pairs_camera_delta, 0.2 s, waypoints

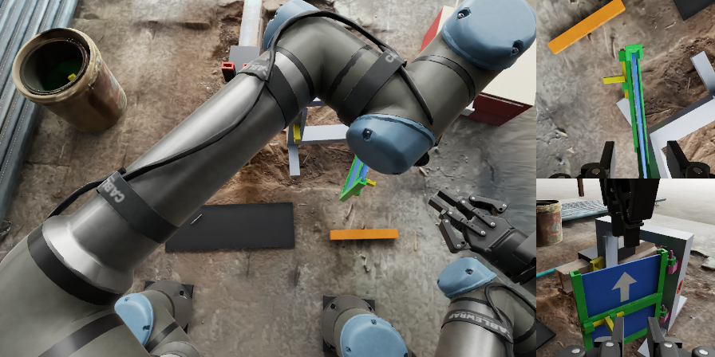R 344 43 556, -55 -61 56, 79 -60 12, 22. L 236 -78 565, 6 22 97, -88 -45 16, 45. Camera 831, -4 -27 -96

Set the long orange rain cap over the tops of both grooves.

R: position x=+1 y=-1 z=-1 rotation rx=+0.0 ry=+0.5 rz=-0.2 | L: position x=+10 y=+26 z=-18 rotation rx=+6.5 ry=+6.9 rz=+18.9 grip=+1
